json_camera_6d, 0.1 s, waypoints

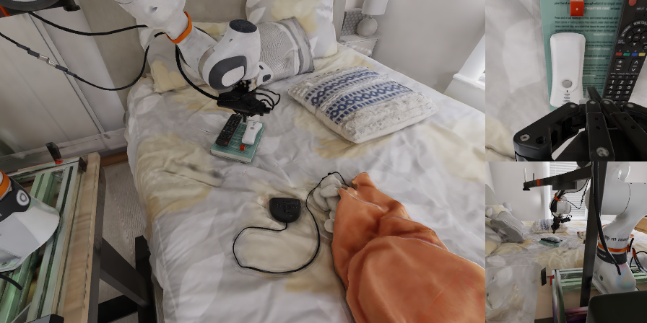R 10 -162 838, 3 48 87, -96 -23 16, 0. Camera 590, -1 -71 -71
{"arm": {"position": [0.010, -0.162, 0.838], "rotation": [-0.278, 0.844, -0.458, -0.960, -0.231, 0.157], "gripper": 0.000}}

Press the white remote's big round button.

{"arm": {"position": [0.037, -0.163, 0.861], "rotation": [-0.281, 0.826, -0.489, -0.960, -0.229, 0.164], "gripper": 0.000}}
